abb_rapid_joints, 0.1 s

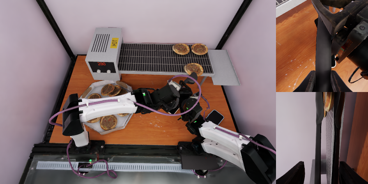R joints 36 54 9 43 33 93, 294 -209 208, 100 4 -3, -3 5 -100, 40. L joints -72 102 89 -35 -22 -22, 202 -135 226, 55 -49 -68, -67 -74 -1, 18. Camera -147 1 851, 52 2 -85, 2 -100 -2
T_ROB_R: MoveAbsJ [35.8,53.7,9.0,43.3,32.8,93.0], vmax, fine, tool0;
T_ROB_R: g_MoveTo 40.4;
T_ROB_L: MoveAbsJ [-72.4,101.5,88.7,-34.9,-21.9,-21.6], vmax, fine, tool0;
T_ROB_L: g_MoveTo 17.6;

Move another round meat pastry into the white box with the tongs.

T_ROB_R: MoveAbsJ [35.8,53.5,9.1,42.5,32.8,93.3], vmax, fine, tool0;
T_ROB_R: g_MoveTo 29.4;
T_ROB_L: g_MoveTo 12.2;
